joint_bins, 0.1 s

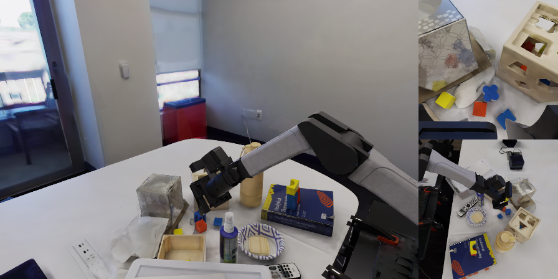R joints 1 153 113 -7 7 7, 616 -6 96, 68 -12 -72, -16 -99 1, 59. Camera 174 512 619, 60 -71 -37, -77 -63 -2

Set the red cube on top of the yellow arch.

129 132 130 129 129 129 204
